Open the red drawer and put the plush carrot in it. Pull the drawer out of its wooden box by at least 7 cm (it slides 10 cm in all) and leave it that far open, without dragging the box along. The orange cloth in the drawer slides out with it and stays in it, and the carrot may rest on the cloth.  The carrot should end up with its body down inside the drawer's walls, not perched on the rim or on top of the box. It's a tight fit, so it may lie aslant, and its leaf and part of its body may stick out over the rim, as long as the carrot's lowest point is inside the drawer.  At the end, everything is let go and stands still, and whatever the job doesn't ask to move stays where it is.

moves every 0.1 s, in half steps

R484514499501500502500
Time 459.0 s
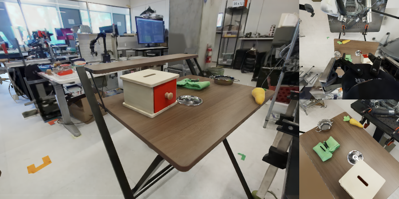C523 R601455365492600505429498429089e682381268

R468530498504500503500
R446548495504500504500
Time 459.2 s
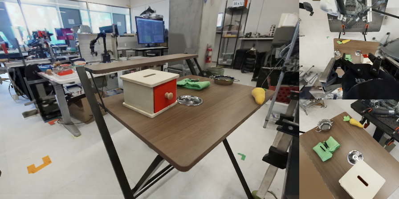C523 R600457365492599505430498429089e681381269

R429562493507500505500
R426564490505502506500
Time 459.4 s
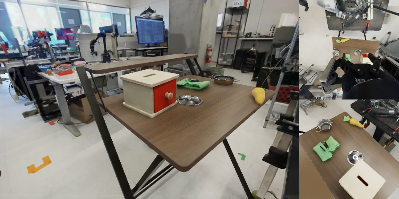C523 R595461365491599507431499428089e680381270

R424566491506502508493
R422566492506502508493
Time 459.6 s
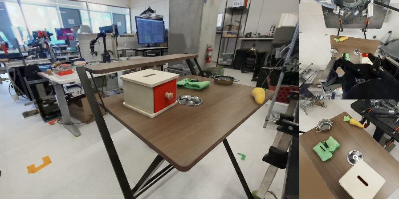C523 R590466364489599509431499428085e678380272

R422566492506504508494
R422568492504504509500
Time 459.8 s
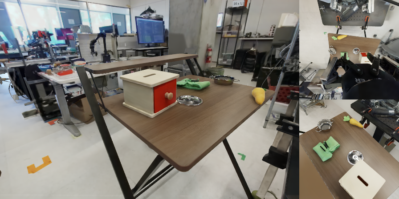C523 R584471364488599511431500427082e675379274

R420568491504504509500
R420568493504504509500
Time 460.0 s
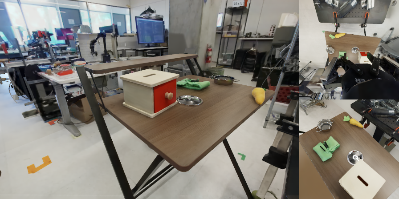C523 R579476363486598512431500427082e672378277

R420568493506504508493
R419568493506502508493
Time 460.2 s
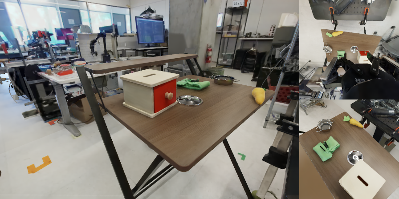C523 R573481362485598514431500427077e668378280

R420568493506502508495
R421570494506502508500
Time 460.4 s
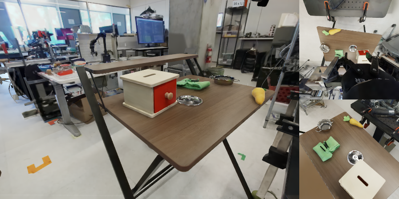C523 R567486362483597516432499427075e664377283

R422570496506502508500
R422570496508502507500
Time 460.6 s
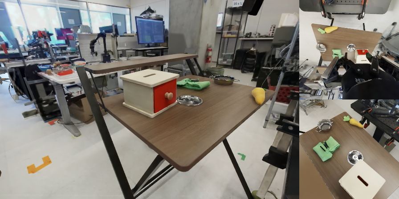C523 R562491361480597517432499427075e660377286

R421570499508502507494
R420568497508502507494
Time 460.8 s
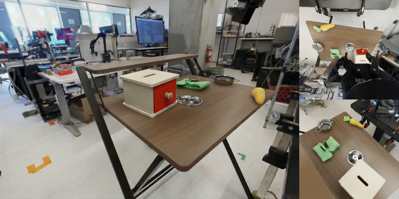C523 R557496360479596519432499427072e655378290

R418568501508502507495
R416566502508502507500
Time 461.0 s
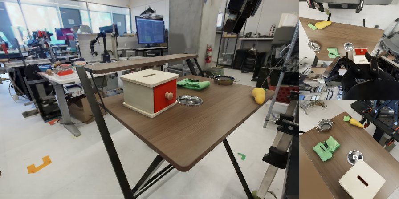C523 R552501359477595521432500427069e650379294

R412566503506502508500
R412568503506502508500
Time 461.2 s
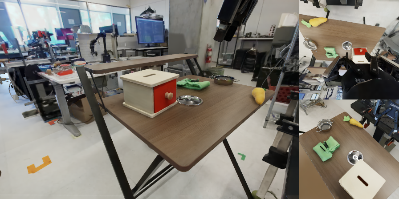C523 R547506359476594523432501427069e645380298

R411568504506502508494
R411570504506502508494
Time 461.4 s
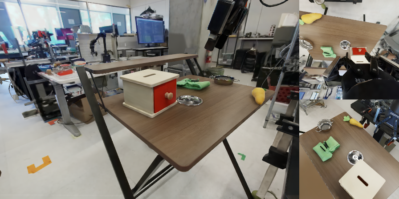C523 R541511358474594524432501426065e640383303

R411570504506502508495
R412572508506504508500
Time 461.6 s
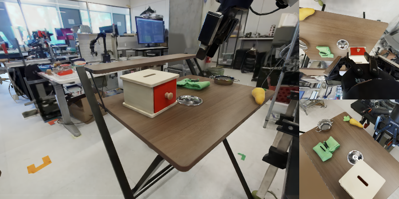C523 R536516357473593526432501426063e634385307

R413574510506504508500
R416574510505502506500
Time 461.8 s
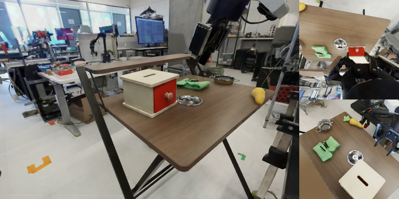C523 R531522357472592527432501427063e628389309

R422578519505502506495
R427582525504502504495
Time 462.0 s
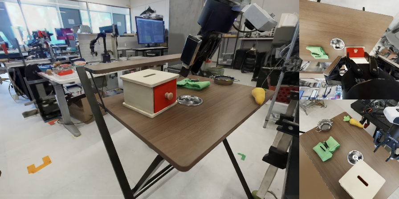C523 R526527357471592528432501427060e622393311

R436582529504502504500
R446576531
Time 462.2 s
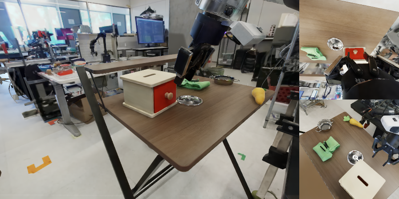C523 R523533358471591528431501427057e616397312

R454566529
R462552528
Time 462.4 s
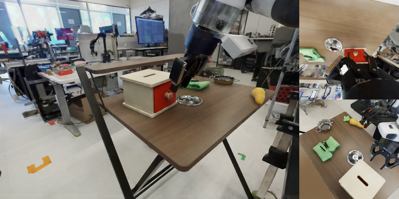C523 R521538360471591528431501427057e612401313

R470540524
R474530520
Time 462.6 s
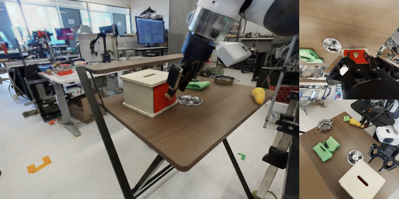C523 R519542361471591528431501427057e609404314

R478522518
R480518514
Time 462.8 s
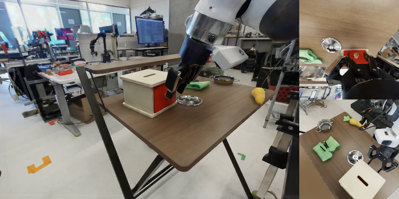C523 R518543362471591528431501427057e608406314

R482516513
R482516513
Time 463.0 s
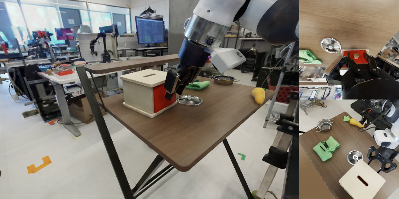C523 R518545362471591529431501427057e607407315

R484518512
R486514512
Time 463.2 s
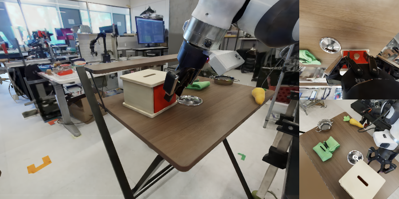C523 R517546363471591529431501427057e606408315

R487510511
R488504508
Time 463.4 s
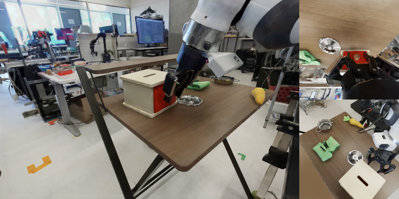C523 R517547363471591529431501427057e605409315

R490500507
R490498507
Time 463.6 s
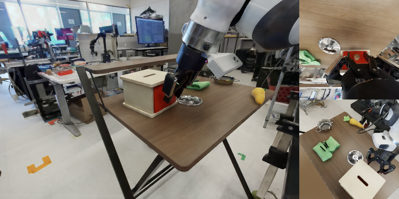C523 R517547363471591529431501427057e605409315

R492498506
R494498505
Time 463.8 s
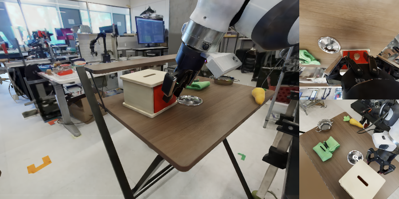C523 R516547364470591529431501427057e605409315

R495500503
hold
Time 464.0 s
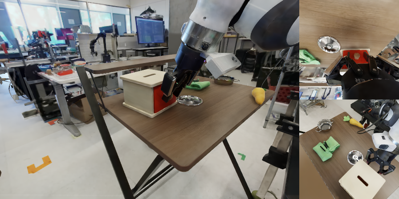C523 R516547364470591529431501427057e605409315

hold
hold
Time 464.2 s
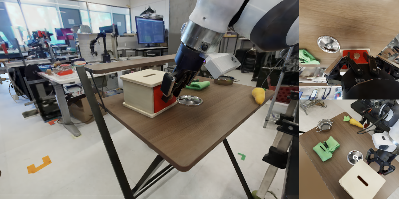C523 R516547364470591530431501427057e605410315

hold
hold
R502500499500500500460
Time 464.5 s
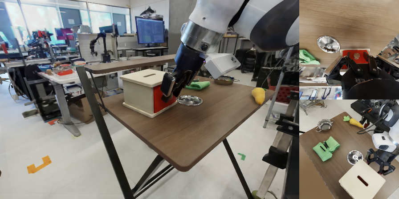C523 R516547364470591530431501427056e604410315

R502500499500500500460
R502500499500500500460
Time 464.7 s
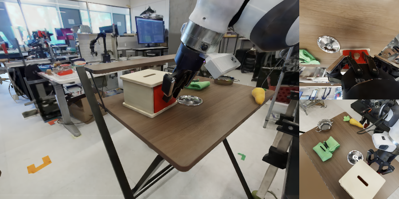C523 R516547364470591530431501427041e604410315

R502500499500500500460
R502500499500500500465
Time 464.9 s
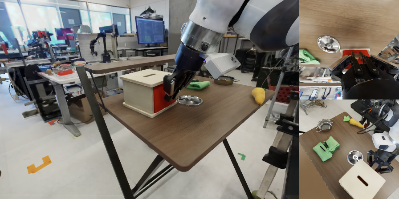C523 R516547364470591530431501427025e604410315

R502500499500500500475
R502500499500500500477
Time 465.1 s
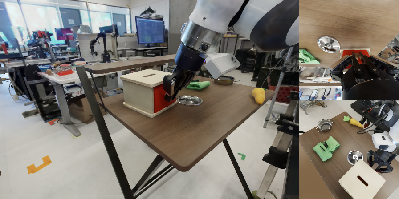C523 R515547364470590530431501427023e604410315

R502500499500500500477
R502500499500500500477
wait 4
R515500486
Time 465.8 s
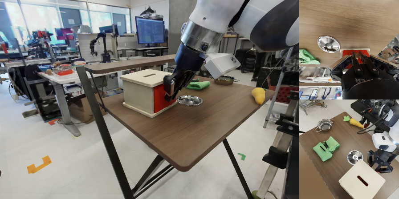C523 R516547364469590530431501427023e604410314

R530500474
R549500455
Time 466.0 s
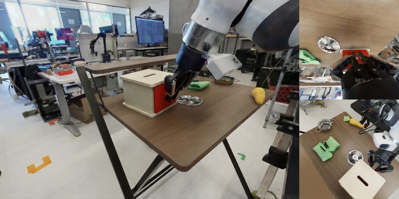C523 R516547363468590530431500427023e604409313

R563500442
R558500447
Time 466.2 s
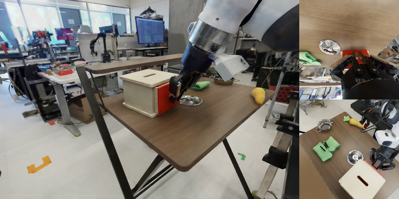C523 R520547360468590530431500427023e603408309

R557500449
R553500454
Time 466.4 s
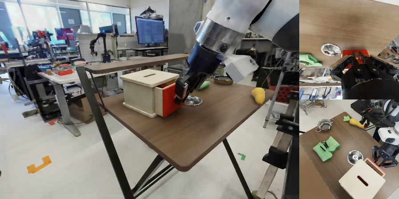C523 R523547357468590530431500427023e603407305

R550500457
R547500459
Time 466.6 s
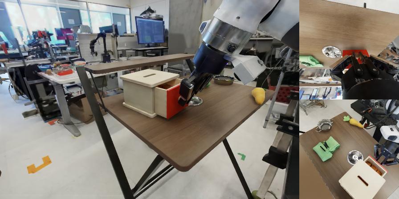C523 R525547354468590530431500427023e602406301

R537500471
R532500475
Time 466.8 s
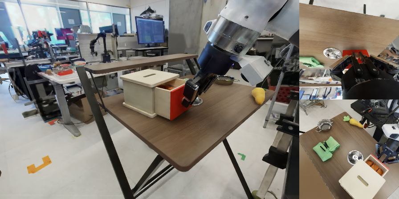C523 R527547353468590530431500427023e602406299

R529500477
R528500480
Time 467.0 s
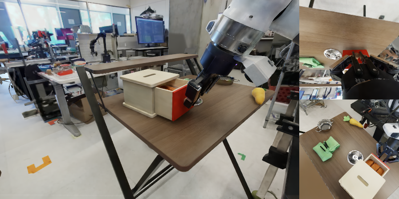C523 R528547351468590530431500427023e602406297

R528500480
R528500480
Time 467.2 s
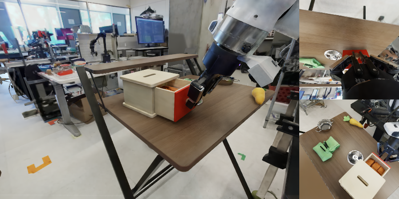C523 R530547350468590530432500427023e602406296

R528500480
R523500484
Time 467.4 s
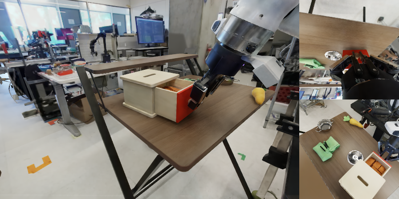C523 R531547349469590530432500427023e602405294

R517500489
R513500494
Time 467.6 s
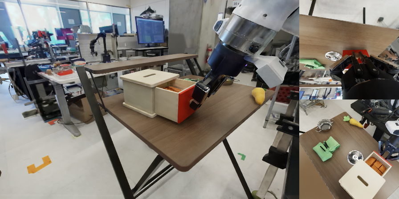C523 R532547348469590530432500427023e602405293

R509500496
R509500496
R509498496
R509500496
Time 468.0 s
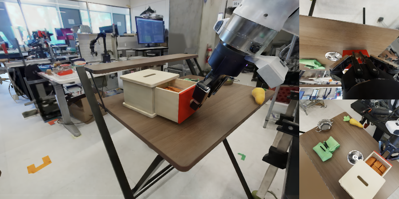C523 R532547348469590530431500427023e602405293

R508498498
R506498499
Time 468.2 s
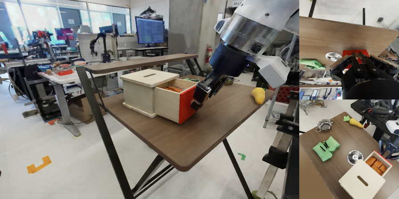C523 R532547348469590529431500427023e602405293

R504498503
R502498504
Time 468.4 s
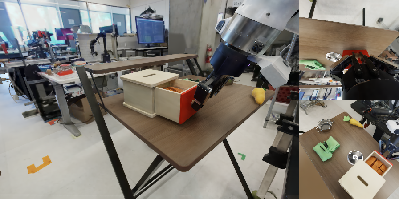C523 R533547347469590529431500427023e602405293

R502498504
R500498504
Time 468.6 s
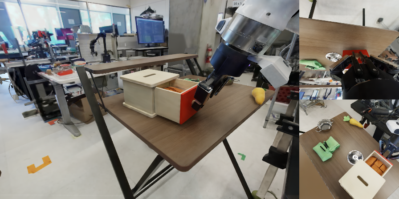C523 R533547347469590529431500427023e602404293

R500498504
R501498506
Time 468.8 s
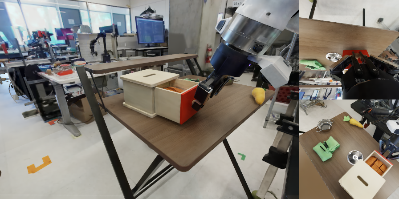C523 R533547347469591530431500428023e602404293

R499498507
R498498505
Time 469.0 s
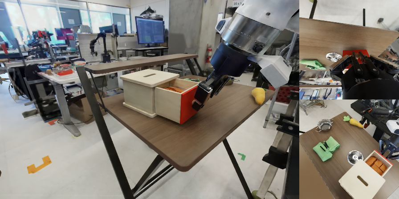C523 R533547347470591530431501427023e602404293

R498500505
R497500504
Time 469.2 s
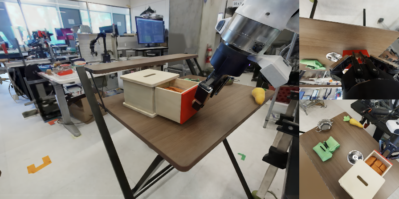C523 R533547348470591530431501427023e603404293

R496500502
R496500502
R496500502
